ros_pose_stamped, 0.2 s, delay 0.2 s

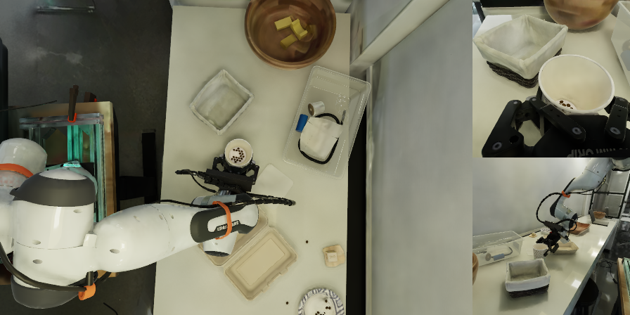R 546 91 76, 23 84 -50, 97 -25 1, 83. Camera 528 -14 1133, 1 8 -100, 100 -6 0
pose: {position: {x: 0.5461, y: 0.0905, z: 0.0762}, orientation: {x: -0.684, y: -0.531, z: -0.399, w: 0.301}}
gripper: {position: 0.0827}

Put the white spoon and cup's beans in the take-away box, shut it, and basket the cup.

pose: {position: {x: 0.5260, y: 0.0577, z: 0.1765}, orientation: {x: -0.720, y: -0.479, z: -0.377, w: 0.334}}
gripper: {position: 0.0823}
